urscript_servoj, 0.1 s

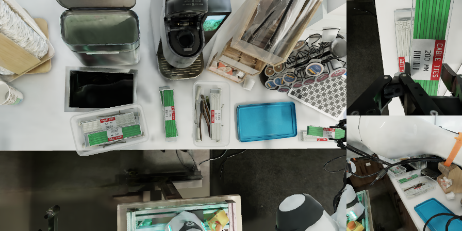R joints -46 43 -16 -70 14 113 33, 412 -630 103, 3 0 -100, 99 -12 3, 48. Camera 447 205 891, 6 -16 -98, -2 -99 16
servoj([-0.8103, 0.7462, -0.2830, -1.2228, 0.2518, 1.9716, 0.5703])
rq_move(116)

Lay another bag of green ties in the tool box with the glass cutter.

servoj([-0.7090, 0.5351, -0.3071, -1.5617, 0.2040, 2.0824, 0.5943])
rq_move(231)
